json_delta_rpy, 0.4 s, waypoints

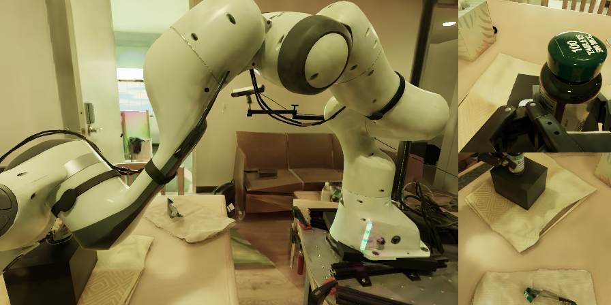R 736 190 173, 51 -72 -48, -82 -57 -2, 50. Camera 259 616 460, 16 -96 -22, -99 -16 2

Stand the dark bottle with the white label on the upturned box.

{"arm": {"position": {"x": 7.1, "y": 10.2, "z": 5.9}, "rotation": {"roll": -1.8, "pitch": 0.0, "yaw": 1.5}, "grip": 0.13}}
